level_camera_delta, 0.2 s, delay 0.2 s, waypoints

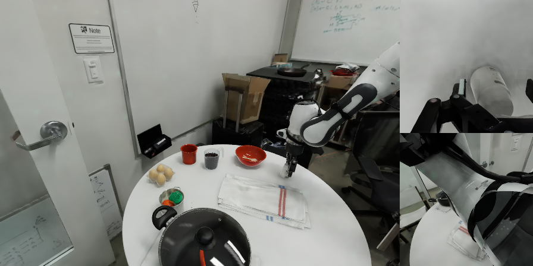R 428 583 742, 0 100 -4, -30 -3 -95, 75. Camera 617, 0 45 89, 100 -1 0

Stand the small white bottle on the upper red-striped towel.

R498511508504501500499
